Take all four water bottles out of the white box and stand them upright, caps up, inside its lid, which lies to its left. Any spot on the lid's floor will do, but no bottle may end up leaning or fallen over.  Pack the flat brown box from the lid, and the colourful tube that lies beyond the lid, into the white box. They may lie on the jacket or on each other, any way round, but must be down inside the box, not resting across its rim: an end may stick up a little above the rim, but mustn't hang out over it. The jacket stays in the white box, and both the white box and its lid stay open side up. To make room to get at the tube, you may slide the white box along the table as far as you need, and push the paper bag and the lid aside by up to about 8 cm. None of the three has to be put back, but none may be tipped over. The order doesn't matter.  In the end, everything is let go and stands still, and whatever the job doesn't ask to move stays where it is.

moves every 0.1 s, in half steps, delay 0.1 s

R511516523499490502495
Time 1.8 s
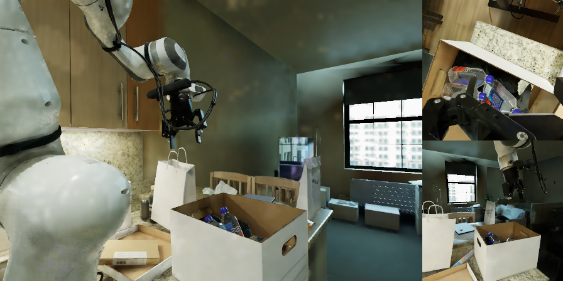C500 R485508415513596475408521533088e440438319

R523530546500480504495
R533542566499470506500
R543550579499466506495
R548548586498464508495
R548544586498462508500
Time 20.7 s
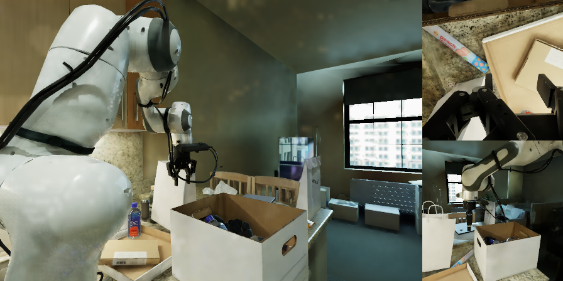C500 R473549482500600505421503438055e462449364

R552490440489494495500
R555496438485494493500
R564500433485492491500
R550500444485494493500
R549516446486494491500
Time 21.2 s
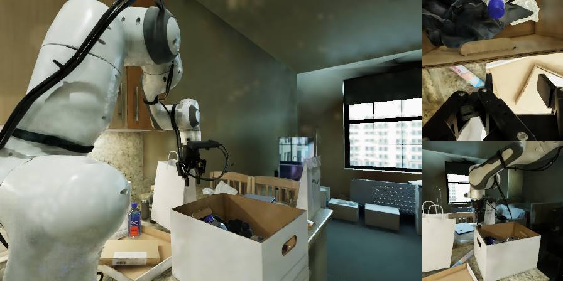C500 R486548472505600497423502437055e462447360

R549530446486494491500
R551540442485492491500
R540536452485494493500
R524542467489494495500
R509544480493496497500
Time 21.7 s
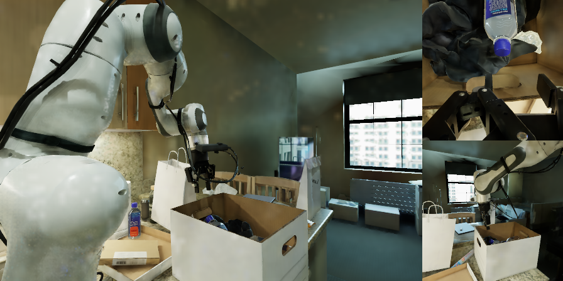C500 R496553463511599490424501435055e464447360

R501548487495496497500
R500548496
R501546503498498499500
R501540507
R500536509
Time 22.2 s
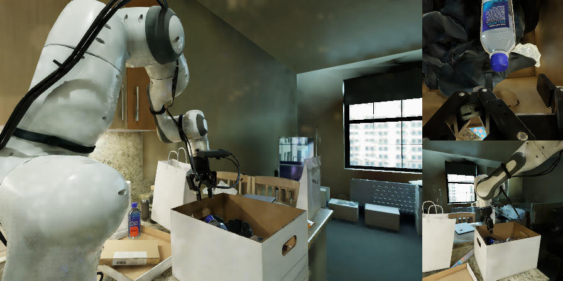C500 R498560459513598485426500433055e465448361

R498532510
R498530510501500498500
R498530508
R496526509
R495522511
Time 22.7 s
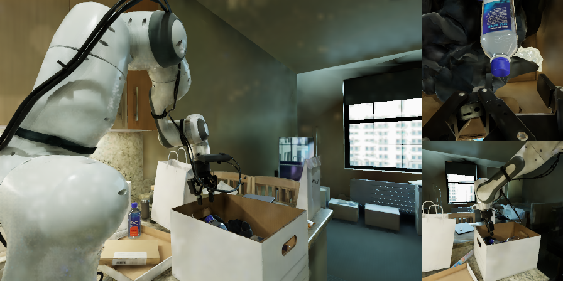C500 R499564459513598484427499432055e466449362

R492516512
R492512512
R492512512
R492512512
R493510510
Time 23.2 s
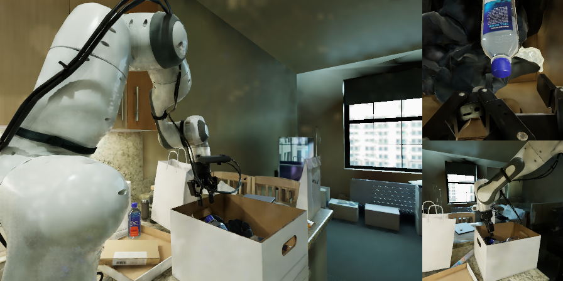C500 R499565459514598484427499432055e466449363

R494508508
R496504505
R497500503
hold
hold
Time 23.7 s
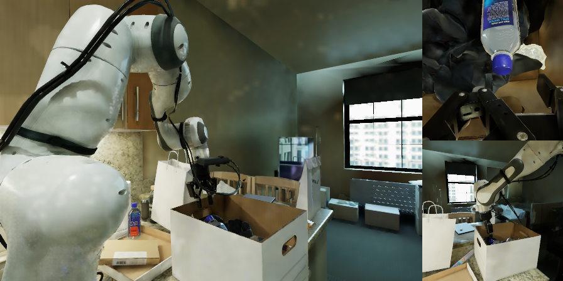C500 R498566460514598485426500433055e466450364

hold
hold
hold
hold
hold
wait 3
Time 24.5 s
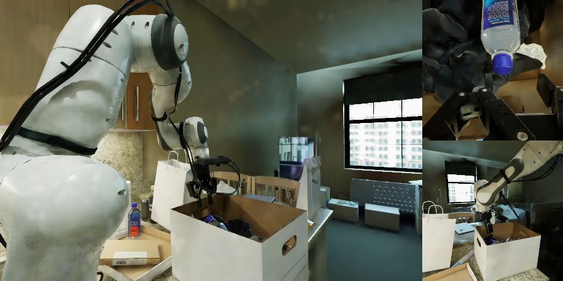C500 R498566460514598485426500433055e467450364

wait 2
R507524499
R513546500
R518568499
R520582500
R517578497
R513568495
R508544497500500500460
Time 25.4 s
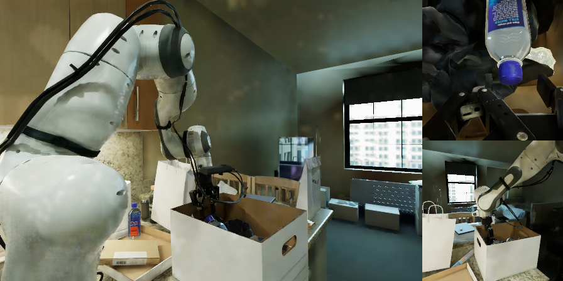C500 R501576460513598485426500432055e470453367

R503524497501500498460
R503510499501500498460
R503506499503500499460
R501506498503500499467
R502506496501500498470
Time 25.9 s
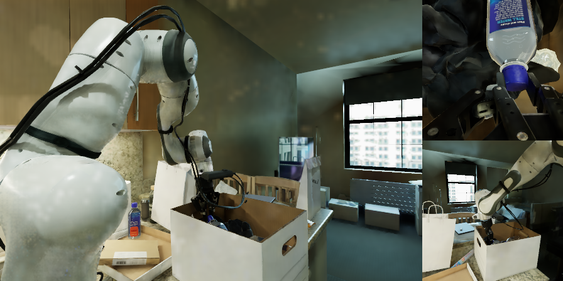C500 R502580460513598485427499432030e471454369

R502504496501500498470
R502504496500500500470
R502504496
R502502496
R502502496
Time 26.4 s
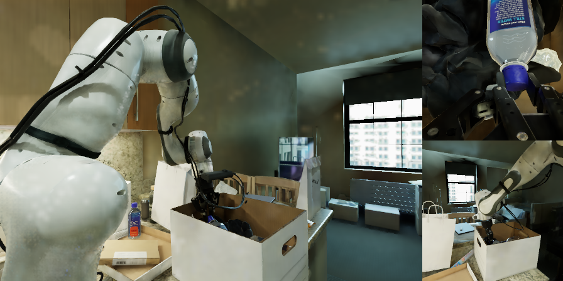C500 R502580460514598485427500432030e471454369

hold
R500462496503500503490
R499422497505500504490
R499382497509500509490
R495352496514498513490
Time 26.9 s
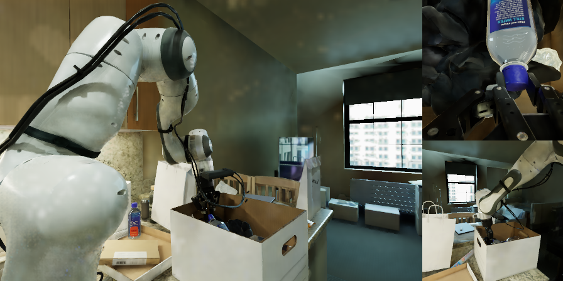C500 R502577461513598487426501433030e470453367

R490332489519496524490
R483326483525496531490
R482326481530494536490
R481328480533492538490
R471332482535492538490
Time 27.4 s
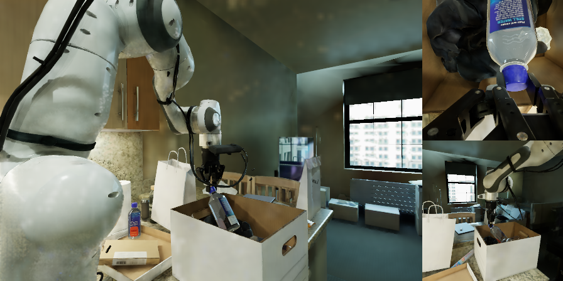C500 R504548463499600505424503435030e464444353

R462336487535490538490
R436350501535486538490
R414362513536482541490
R396396524531480534490
R389426530524478529490
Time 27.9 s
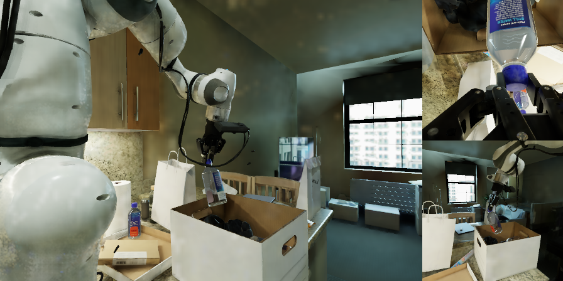C500 R498521464477593528425501434030e457439341

R388450532518478524490
R407468525512482517490
R405478524510482516490
R400480526511480514490
R391480531513480515490
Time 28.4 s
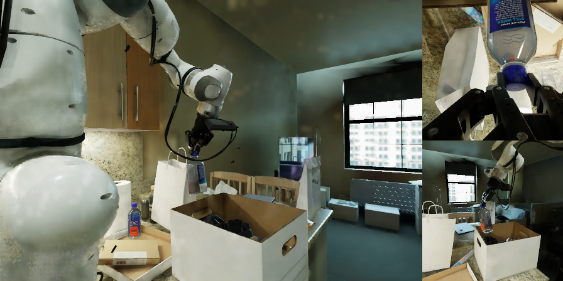C500 R484515469465587535429500430030e454439339

R407482525512482512490
R407484530513482510490
R405488533513482510490
R396490540515482511490
R411490534511484510490
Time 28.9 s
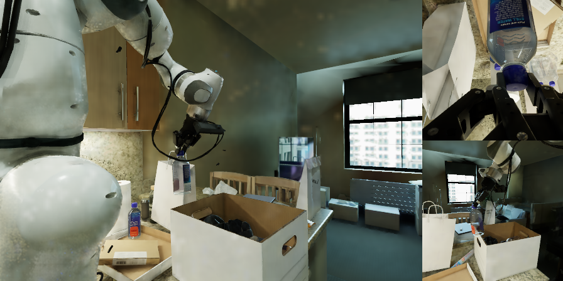C500 R469514473457583536434498425030e453439340

R411498536512484508490
R409502539512484508490
R399508546511484510490
R415506540509484509490
R414510542507484508490
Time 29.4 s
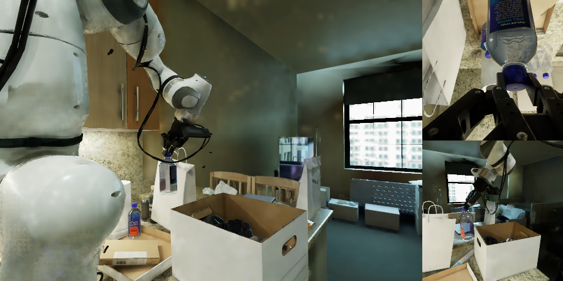C500 R455516478452580537438499422030e452439341

R412514543507484508490
R402518549509482509490
R415510545510484507490
R413514545508484506490
R412514547507484508490
